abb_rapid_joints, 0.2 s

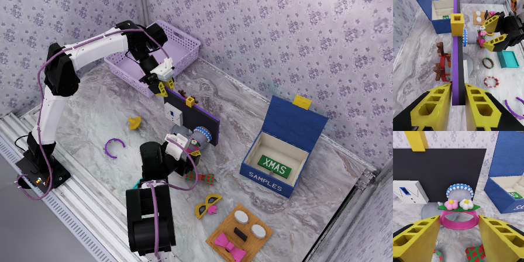R joints 51 96 36 33 44 18, 341 -69 110, 94 7 -32, 7 -100 1, 60. L joints -11 126 120 -75 44 74, 430 112 175, 0 -70 -71, -100 -3 3, 18. Camera -68 -481 1057, 42 38 -82, 67 -74 -1
T_ROB_R: MoveAbsJ [51.1,95.7,36.5,32.9,43.5,17.6], vmax, fine, tool0;
T_ROB_R: g_MoveTo 60.2;
T_ROB_L: MoveAbsJ [-11.2,125.6,120.5,-75.1,44.1,74.0], vmax, fine, tool0;
T_ROB_L: g_MoveTo 18.0;

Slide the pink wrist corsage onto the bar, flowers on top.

T_ROB_R: MoveAbsJ [51.0,95.9,36.3,34.3,43.8,18.0], vmax, fine, tool0;
T_ROB_R: g_MoveTo 19.9;
T_ROB_L: g_MoveTo 17.9;
